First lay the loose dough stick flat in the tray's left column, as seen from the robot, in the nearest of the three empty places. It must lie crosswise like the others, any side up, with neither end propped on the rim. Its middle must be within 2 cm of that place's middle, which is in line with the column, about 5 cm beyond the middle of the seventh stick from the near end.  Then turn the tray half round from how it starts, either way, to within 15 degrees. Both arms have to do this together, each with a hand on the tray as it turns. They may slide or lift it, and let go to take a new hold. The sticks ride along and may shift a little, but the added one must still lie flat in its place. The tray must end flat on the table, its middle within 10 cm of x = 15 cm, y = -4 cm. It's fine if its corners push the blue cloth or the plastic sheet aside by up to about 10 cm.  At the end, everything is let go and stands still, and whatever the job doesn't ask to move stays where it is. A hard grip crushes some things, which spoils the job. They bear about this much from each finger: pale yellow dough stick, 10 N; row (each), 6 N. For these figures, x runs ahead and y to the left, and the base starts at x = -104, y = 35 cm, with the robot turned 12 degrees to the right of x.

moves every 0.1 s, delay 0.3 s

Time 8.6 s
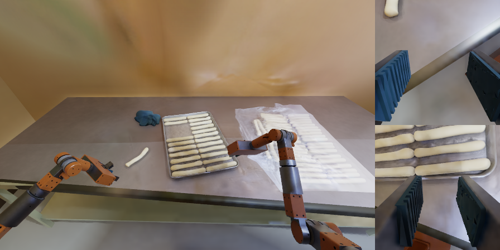C539 R564662389472587541596522520028e595638293 L406676364519591536580507440047e361633269 E500539

B518494500
B518494500
B518494501
B518494501
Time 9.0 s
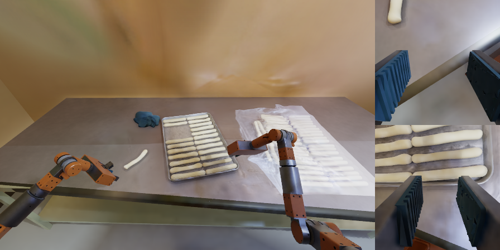C539 R563667388472587541596522519028e593642292 L405680365520591536580507440047e359637270 E500539

B518494501
B518494501
B518494501
B518494501
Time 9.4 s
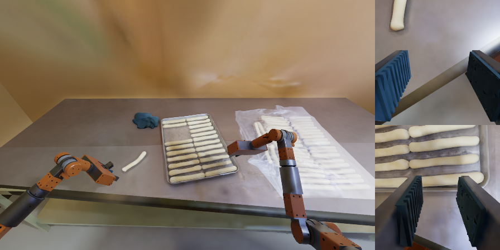C539 R561663387472587541596522519028e590639290 L403676364520591536579507439047e356633270 E500539

B518494500
B518494500
B518494501
B518495501
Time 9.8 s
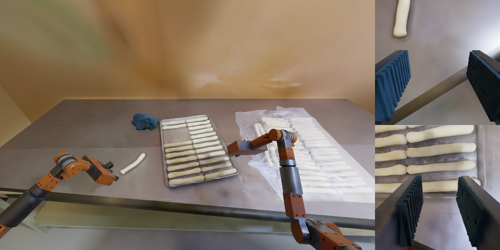C539 R560665387473587541596522518028e588641290 L401678367520591536578507438047e354635273 E500539

B519495501
B519495501
B519494501
B518494500
